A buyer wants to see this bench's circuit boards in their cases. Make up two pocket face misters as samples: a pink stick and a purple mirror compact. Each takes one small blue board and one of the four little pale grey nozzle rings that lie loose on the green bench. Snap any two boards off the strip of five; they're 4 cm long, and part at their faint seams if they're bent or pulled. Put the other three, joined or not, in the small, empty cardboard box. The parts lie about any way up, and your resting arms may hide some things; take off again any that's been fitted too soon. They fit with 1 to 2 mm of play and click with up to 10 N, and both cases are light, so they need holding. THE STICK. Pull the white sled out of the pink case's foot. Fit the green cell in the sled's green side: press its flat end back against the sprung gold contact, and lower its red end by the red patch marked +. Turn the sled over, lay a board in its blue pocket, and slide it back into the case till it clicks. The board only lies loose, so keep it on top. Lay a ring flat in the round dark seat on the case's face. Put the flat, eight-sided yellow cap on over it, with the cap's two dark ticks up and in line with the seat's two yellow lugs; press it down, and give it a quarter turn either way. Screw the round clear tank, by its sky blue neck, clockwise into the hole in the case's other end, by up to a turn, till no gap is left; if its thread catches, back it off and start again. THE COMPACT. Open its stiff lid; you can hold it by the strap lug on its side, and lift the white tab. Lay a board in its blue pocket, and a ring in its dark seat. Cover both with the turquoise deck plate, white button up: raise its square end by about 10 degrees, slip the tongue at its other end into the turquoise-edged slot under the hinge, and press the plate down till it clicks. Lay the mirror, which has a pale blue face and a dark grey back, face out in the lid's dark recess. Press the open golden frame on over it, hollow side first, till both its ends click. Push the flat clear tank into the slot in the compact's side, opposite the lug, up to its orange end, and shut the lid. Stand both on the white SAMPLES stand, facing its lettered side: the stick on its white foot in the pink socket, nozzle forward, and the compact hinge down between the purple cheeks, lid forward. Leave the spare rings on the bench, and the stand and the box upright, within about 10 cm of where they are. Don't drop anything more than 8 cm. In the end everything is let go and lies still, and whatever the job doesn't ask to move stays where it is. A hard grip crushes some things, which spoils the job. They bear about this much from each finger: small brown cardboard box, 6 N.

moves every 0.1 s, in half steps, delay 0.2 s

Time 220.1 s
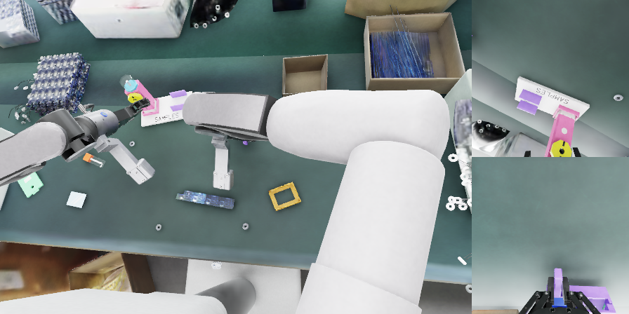C568 R475680326511596524404504529009e528576277 L407652341501579561412530462058e336587260

R502498492504528500491 L518516499479482473500e506498510
R502498494506528500491e484490507 L520516501479484473500e506498508
R504498494504528500491e482486507 L520516497479486475500
R506494500506526496491 L522516493479486473500
R506494502506528498491 L529520479479488471500
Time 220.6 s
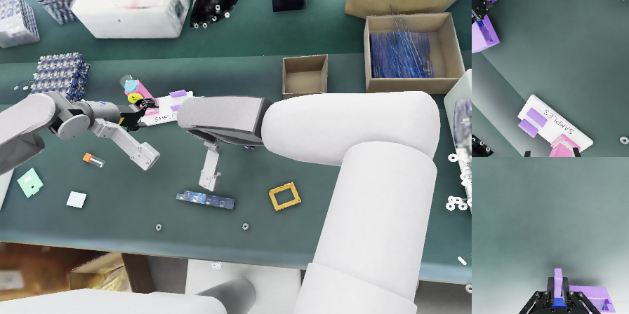C568 R476681323518596523416503555009e526577277 L412657339515588544429541443058e337588261

R506496498506530500491 L533522468479488471500
R506498496506530500491 L536524458477488471500
R504498496504528498491e480490507 L536524456477490471500
R504498496504530498491e476484509 L536522456476490469500
R508492506508528498491 L536524456476490469500
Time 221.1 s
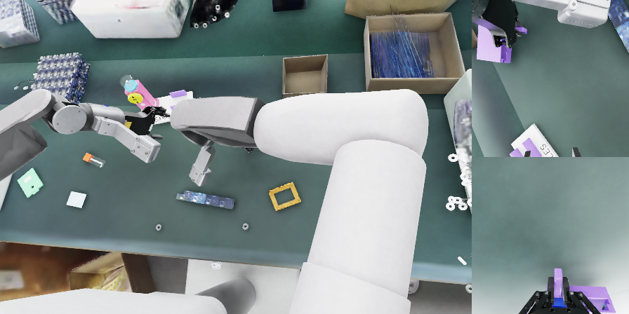C568 R478681321526594520436502577009e523577278 L423663330538589527449544426058e337593259

R506494502508528498491 L532522462479488471500
R506496498506530500491 L530520466479486471500
R496500494502528504491 L527516475479484471500
R490502492498528508491e490496502 L523514481479482473500
R477504489495528514491e496498502 L521514485479482473500
